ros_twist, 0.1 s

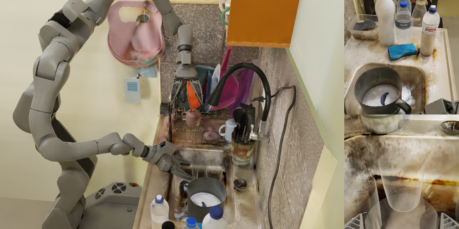R 503 -108 104, 80 18 -57, 18 -98 -4, 80. L 480 -40 442, 10 -76 -64, -99 -13 0, 119. Camera 553 -1302 1246, -9 82 -56, 99 11 0

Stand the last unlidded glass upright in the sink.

right_twist: {linear: {x: -0.010, y: -0.007, z: -0.020}, angular: {x: -0.03, y: 0.03, z: 0.00}}
right_gripper: {position: 0.095}
left_twist: {linear: {x: 0.000, y: 0.000, z: 0.000}, angular: {x: 0.00, y: 0.00, z: 0.00}}
left_gripper: {position: 0.119}
